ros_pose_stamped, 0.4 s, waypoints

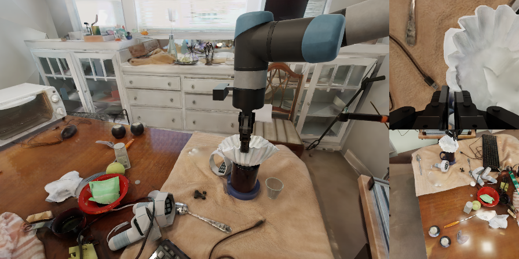R 475 94 214, -10 11 -99, 25 -96 -14, 4. Camera 370 510 511, 46 -72 -52, -85 -53 -1
pose: {position: {x: 0.4747, y: 0.0939, z: 0.2140}, orientation: {x: -0.989, y: -0.127, z: 0.044, w: 0.063}}
gripper: {position: 0.0042}

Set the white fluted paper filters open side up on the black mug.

pose: {position: {x: 0.4690, y: 0.0975, z: 0.2160}, orientation: {x: -0.989, y: -0.128, z: 0.041, w: 0.064}}
gripper: {position: 0.0000}
